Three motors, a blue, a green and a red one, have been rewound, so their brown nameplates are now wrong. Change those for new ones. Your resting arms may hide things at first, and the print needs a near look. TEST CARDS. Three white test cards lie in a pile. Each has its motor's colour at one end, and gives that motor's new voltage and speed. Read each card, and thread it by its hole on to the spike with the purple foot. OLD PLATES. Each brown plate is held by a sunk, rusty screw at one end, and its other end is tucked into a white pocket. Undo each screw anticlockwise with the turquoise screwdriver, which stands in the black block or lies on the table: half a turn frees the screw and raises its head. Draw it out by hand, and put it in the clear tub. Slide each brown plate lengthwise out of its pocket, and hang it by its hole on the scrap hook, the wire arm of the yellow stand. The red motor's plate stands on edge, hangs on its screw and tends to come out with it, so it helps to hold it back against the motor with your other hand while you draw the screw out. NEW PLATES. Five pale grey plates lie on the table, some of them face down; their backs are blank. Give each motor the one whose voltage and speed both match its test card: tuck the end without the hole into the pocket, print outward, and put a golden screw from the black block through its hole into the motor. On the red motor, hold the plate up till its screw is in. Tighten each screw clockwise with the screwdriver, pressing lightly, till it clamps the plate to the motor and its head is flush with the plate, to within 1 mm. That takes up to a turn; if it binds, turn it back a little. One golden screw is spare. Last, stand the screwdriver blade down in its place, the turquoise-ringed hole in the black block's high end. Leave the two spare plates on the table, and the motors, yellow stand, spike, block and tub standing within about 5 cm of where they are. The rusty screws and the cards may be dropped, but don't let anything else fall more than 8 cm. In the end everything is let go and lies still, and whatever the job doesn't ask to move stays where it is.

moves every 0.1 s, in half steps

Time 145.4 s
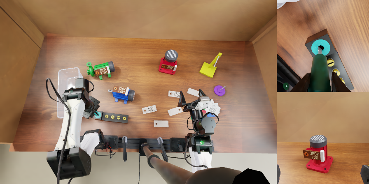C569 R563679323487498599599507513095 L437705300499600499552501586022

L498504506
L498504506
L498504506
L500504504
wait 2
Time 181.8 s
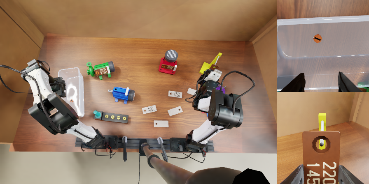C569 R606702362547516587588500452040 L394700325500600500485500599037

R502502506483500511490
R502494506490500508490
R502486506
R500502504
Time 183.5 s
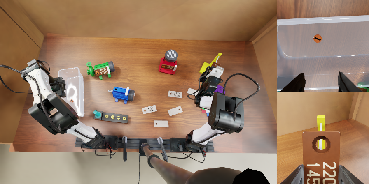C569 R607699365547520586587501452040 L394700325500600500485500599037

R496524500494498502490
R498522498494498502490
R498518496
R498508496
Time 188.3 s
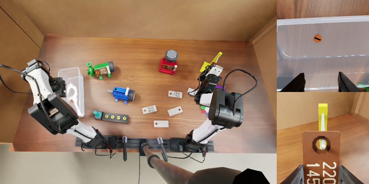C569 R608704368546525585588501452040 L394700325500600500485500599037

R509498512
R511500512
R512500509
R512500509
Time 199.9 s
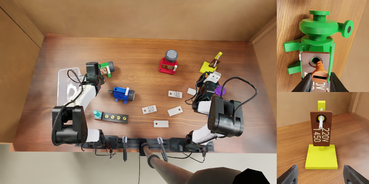C569 R604703358547524585588500452053 L433707363479571568473429565019

L503502482
L501502488
L502502494
hold
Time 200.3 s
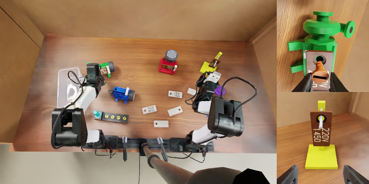C569 R604703358547524585588500452053 L434707361478571567472429565019

hold
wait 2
R472500501498492494500 L474488493498498500500
R446498503497484488500 L445478487496494500500
R426498502495478482500 L425464488498492500500
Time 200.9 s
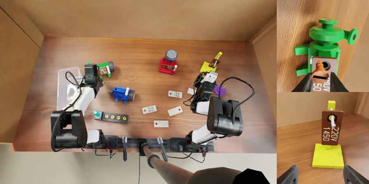C569 R597703358542523588591498458053 L429708357476574563470433567019

R450498500495486484500 L440462501
R452498498495486482500 L442454509504498500500
R446496499497484480500 L434450507504498500500
R432498497495482476500 L418446504504496502500
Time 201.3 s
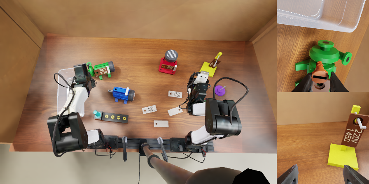C569 R586702359532521592595491469053 L419705354473576559465435568019

R454500498495488480500 L440452511506500502500
R456498498495488480500 L438460509506500504500
R450496498497488480500 L430470503504500502500
R434498497497482478500 L412472498500496502500
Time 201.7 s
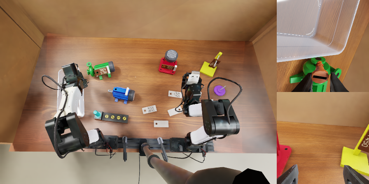C569 R575702359523520595596482481053 L408702352470576557462435566019

R458500496497488482500 L436476505
R460502498495490480500 L436486507500500502500
R450500498495486480500 L428498501498498502500
R432498499497482478500 L410500496498494502500
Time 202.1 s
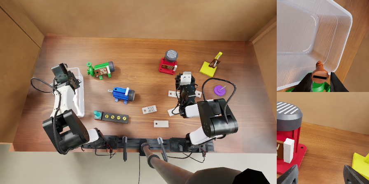C569 R565702359514519597596474492053 L397702349467577554459436565019

R456498500497488482500 L432496503
R452498502497488480500 L461490512502504502519
R442498505497486478500 L481486517504506502519
R430494507497482476500 L485486517504506500511
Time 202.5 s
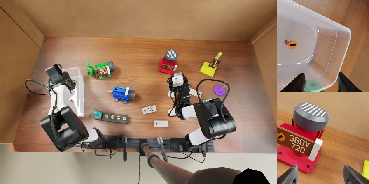C569 R554703358504521598594465504053 L392702348466578553459437566036

R428490511499480476500 L485488515
R425484516501480476500 L483488515
R425482516501480476500 L483490515
R423484516501480476500 L488492511
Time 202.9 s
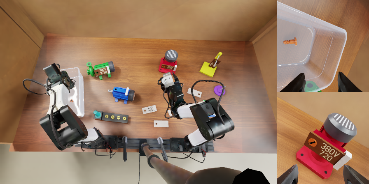C569 R540703358492524597587455518053 L391701350466577554459436565037

R421484516501478476500 L494496506
R421484516501478478500 L498498504
R419486516501478478500
R415488514501476478500
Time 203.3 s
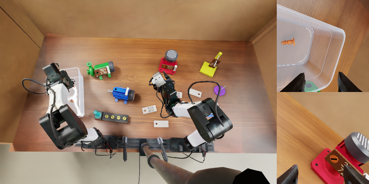C569 R527701359482526595579446530053 L390701350467577555460436566037

R415492514501476478500
R412500512499474476500
R410502512497474476500
R412500512497474476500
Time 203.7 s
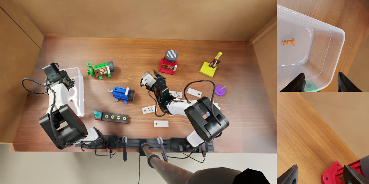C569 R513700359472530591567438541053 L390701350467577555460436566037

R408498512499472478500
R406498513499470478500
R408500510499472478500
R406500509499472478500
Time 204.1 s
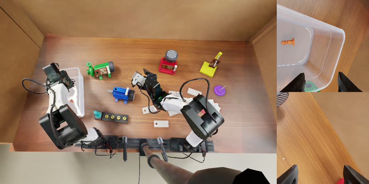C569 R500700360463535586553432551053 L390701350467577555460436566037

R404500509499470478500
R408500510499470478500
R406500511499470478500
R402502509499470478500
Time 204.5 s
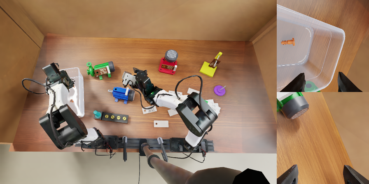C569 R486699360455542579537428559053 L390701350467577555460436566037

R404502507499470480500
R406508507499470480500
R404512507499470480500
R406514507497470480500
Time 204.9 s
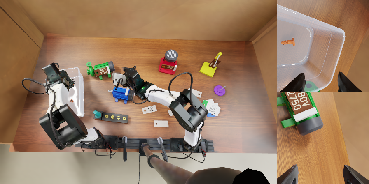C569 R472700360449549571520427565053 L390701350467577555460436566037

R406518505497470480500
R404518505499470480500
R406522505499470480500
R406526503499468480500
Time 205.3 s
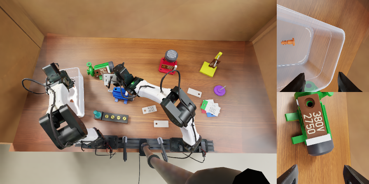C569 R458702361445557561502427569053 L390701350467577555460436566037

R412524504499470482500
R422522504499474484500
R434520503499478486500
R448524509500482490500
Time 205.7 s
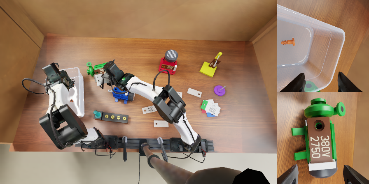C569 R447704361443562554487428569053 L390701350467577555460436566037

R461528514500488494500
R471532515500490494500
R479534513498492494500
R481530513498494496500
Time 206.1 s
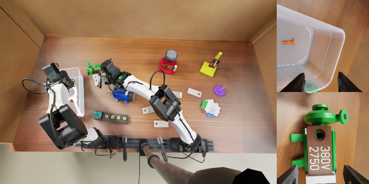C569 R443706363442563552483428568053 L390701350467577555460436566037

R483528515498494496500
R483528517498496496500
R485530517498496496500
R489528515
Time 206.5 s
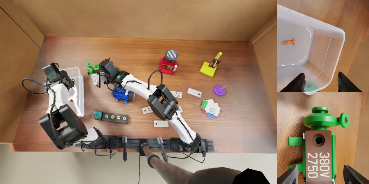C569 R441707364442563551481428567053 L390701350467577555460436566037

R494526510
R496522510
R498520510
R498520510
R498520510
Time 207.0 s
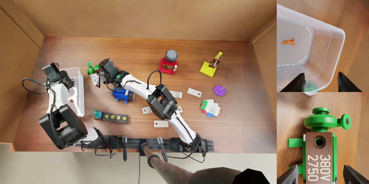C569 R440708364441564550481429567053 L390701350467577555460436566037

R498518506
R500512504
R500502504
R500498504
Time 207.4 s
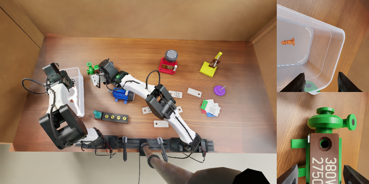C569 R439711364442565549479430568053 L390701350467577555460436566037

R502498504
R502502502
R504502502
R502502502
R502502502
R502502502
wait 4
R500506508
R499510512
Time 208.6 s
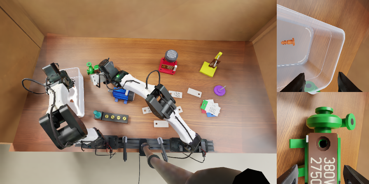C569 R439711365442564550480429568053 L390701350467577555460436566037

R499512516
R498508510
R496504510
R494502510
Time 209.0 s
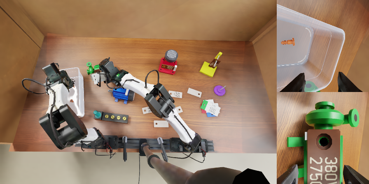C569 R439713367442565550480430568053 L390701350467577555460436566037

R495504512
R496506510
R498504504
hold
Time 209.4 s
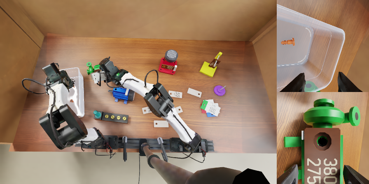C569 R439714369442565550480430568053 L390701350467577555460436566037

R498496500
R498496500
R498496500500500502493
R498496500500500502493
R498496500500500500486
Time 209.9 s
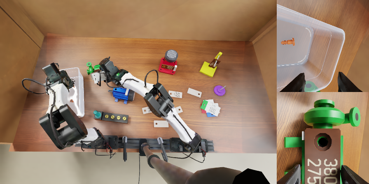C569 R439714369442565549479430568044 L390701350467577555460436566037

R498496500500500500486
R498498500502500500486
R500500500500500500486
R500500500500500500493
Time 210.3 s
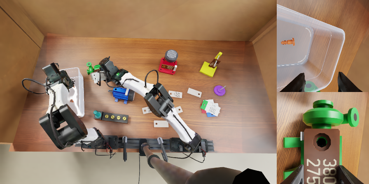C569 R439714369442565549480430568039 L390701350467577555460436566037

R500500500500500500493
R500500500500500500493
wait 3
R494500494
R490500490
R489500488
R488498493
R482498491
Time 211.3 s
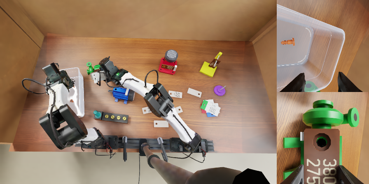C569 R439714369442565549479430568039 L390701350467577555460436566037

R482498491
R480498491
R479500489
R481502489
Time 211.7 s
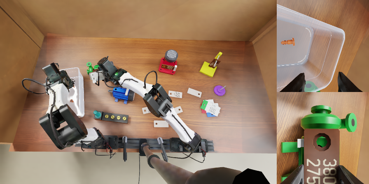C569 R436713369441564549479429568039 L390701350467577555460436566037

R485504489
R489504488
R494504490
R494504490
R494504490
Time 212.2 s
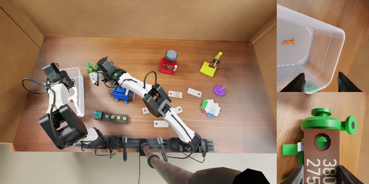C569 R436713368441564549479430568039 L390701350467577555460436566037

R494504492
R496500494
hold
hold
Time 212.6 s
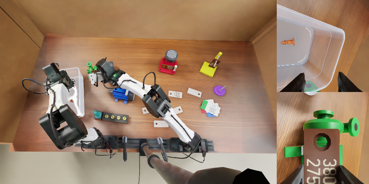C569 R435714368442565549480430568039 L390701350467577555460436566037

hold
R503482484
R506468468
R535460468502508506490
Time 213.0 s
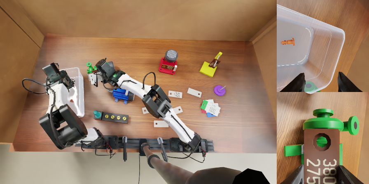C569 R436714366443565551481430568039 L390701350467577555460436566037

R563454471503514512490
R571448483503518516490
R584438498505524520490
R590432504507526524490
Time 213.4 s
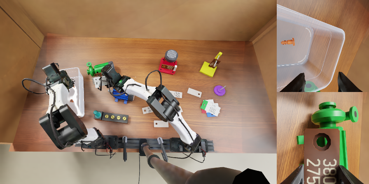C569 R444711361442560555490428569039 L390701350467577555460436566037

R601440509507530524490
R609446515505532524490
R611452513505532522490
R609454509505532522490
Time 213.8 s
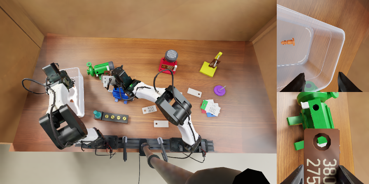C569 R458706361444552565508426567039 L390701350467577555460436566037

R608456507505532524490
R610460507507532524490
R608466507505530522490
R610472507505532522490
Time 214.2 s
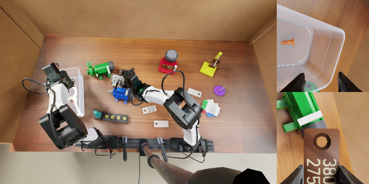C569 R472703361449544574525426562039 L390701350467577555460436566037

R610472505505532524490
R608474503505532524490
R610478503505532524490
R612478503507532524490
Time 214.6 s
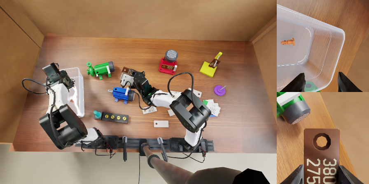C569 R486702361455536582543428555039 L390701350467577555460436566037

R610482501505530522490
R610482499505530522490
R610480497507532524490
R606482497507530522490
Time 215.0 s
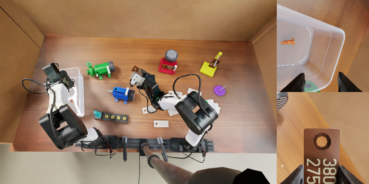C569 R501701362464530588558432546039 L390701350467577555460436566037

R610484497505530522490
R612484495505532524490
R608482495507530524490
R608484493507530524490
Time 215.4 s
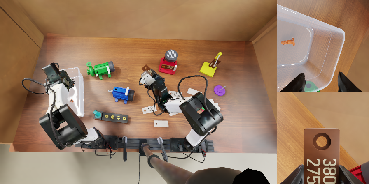C569 R515700362474524594571439535039 L390701350467577555460436566037

R610486491507530522490
R608488489505530522490
R608486489507530524490
R608484489507530524490
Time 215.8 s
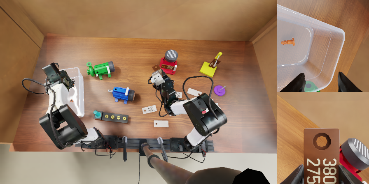C569 R530700362486519597581446523039 L390701350467577555460436566037

R604486489507530522490
R603486487507530524490
R605486485507530524490
R605488485507528524490
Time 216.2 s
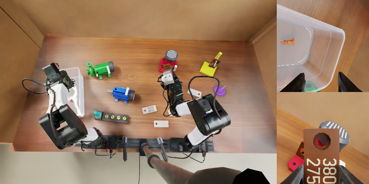C569 R544700362499516599589455508039 L390701350467577555460436565037

R603486483509528524490
R603488483509528524490
R595490481507524522490
R595488481507524524490
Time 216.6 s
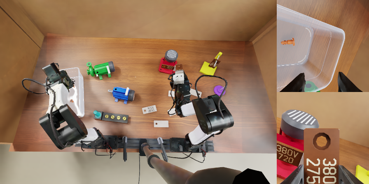C569 R560700362513514598593465493039 L390701350467577555460436565037

R593486479509524524490
R587484480511522523490
R587488480509522524490
R589488480509522524490
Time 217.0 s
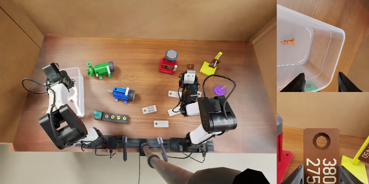C569 R575699361526513596594476477039 L390701350467577555460436565037

R585488480509522524490
R585490480509520524490
R585490482509520524490
R583486484511520521490
